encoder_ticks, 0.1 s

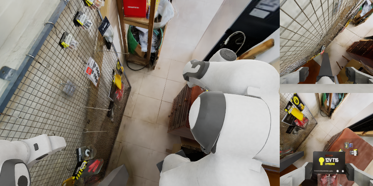R joints -18 15 -26 -139 13 152 -5, 346 -580 316, -1 -1 -100, -7 -100 1, 57. L joints 1 -38 -1 -160 -1 119 44, 319 231 492, -5 -1 -100, 4 -100 1, 78. Camera 201 -113 1108, 29 -14 -95, -44 -90 0
1842,2220,1755,469,2194,3776,1991,57,2058,1621,2039,231,2036,3407,2548,78

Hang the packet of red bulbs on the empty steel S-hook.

1912,2054,1750,391,2081,3726,2074,56,2058,1621,2039,231,2036,3407,2548,78
